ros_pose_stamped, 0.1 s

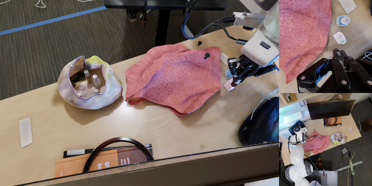R 646 192 104, -2 3 -100, 8 100 2, 14. Camera 965 -126 607, -45 0 -89, -2 100 1
pose: {position: {x: 0.6463, y: 0.1924, z: 0.1042}, orientation: {x: -0.041, y: -0.999, z: -0.012, w: 0.010}}
gripper: {position: 0.0143}

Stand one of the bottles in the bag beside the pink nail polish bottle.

pose: {position: {x: 0.6594, y: 0.2087, z: 0.0695}, orientation: {x: -0.054, y: -0.999, z: 0.002, w: 0.003}}
gripper: {position: 0.0000}
